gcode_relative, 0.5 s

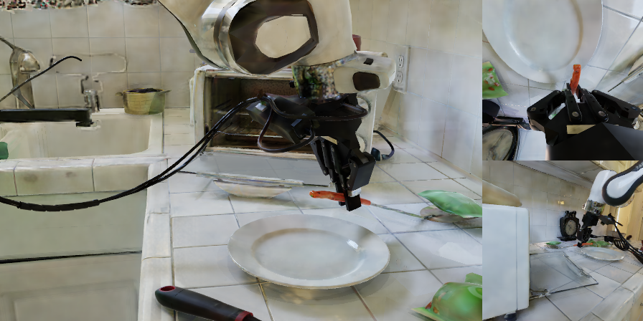R 643 -77 56, 25 -2 -97, 11 99 1, 16. Camera 172 -631 330, 45 85 -29, 88 -47 0

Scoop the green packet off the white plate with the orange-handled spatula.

G91 G1 X-28.9 Y-24.7 Z3.5 A0.1 B1.2 C7.4 S0.2
